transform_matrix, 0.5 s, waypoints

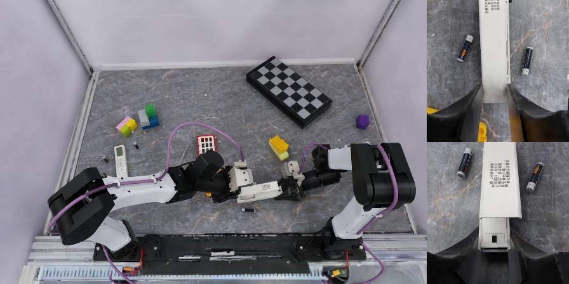R 173 -163 19, -11 91 -40, 99 11 -1, 29. L 162 -26 70, 11 -77 -63, -99 -11 -5, 28. Camera -164 13 955, 49 3 -87, 0 -100 -3
right matrix: -0.034 0.993 -0.110 0.173 0.400 0.114 0.909 -0.163 0.916 -0.013 -0.402 0.019; gripper: 0.029
left matrix: 0.031 -0.993 0.110 0.162 -0.628 -0.105 -0.771 -0.026 0.777 -0.045 -0.627 0.070; gripper: 0.028

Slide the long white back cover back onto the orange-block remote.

right matrix: -0.044 0.993 -0.106 0.178 0.426 0.115 0.897 -0.166 0.904 -0.006 -0.428 0.016; gripper: 0.010
left matrix: 0.052 -0.994 0.093 0.156 -0.652 -0.104 -0.751 -0.022 0.756 -0.022 -0.654 0.048; gripper: 0.023
